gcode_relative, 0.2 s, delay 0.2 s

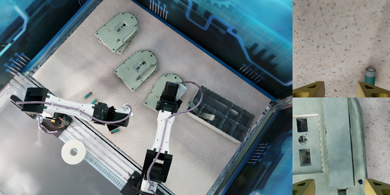R 419 -139 85, 41 3 -91, 6 -100 0, 41. L 170 19 68, 15 -9 -98, -45 -89 1, 27. Camera 138 -195 1281, 17 13 -98, 62 -79 0

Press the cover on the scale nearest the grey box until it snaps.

T1 G91 G1 X0.6 Y-0.1 Z2.0 A-0.1 B2.2 C0.4 S41.2
T2 G91 G1 X-8.5 Y-5.7 Z-2.5 A0.5 B0.0 C-0.3 S27.9
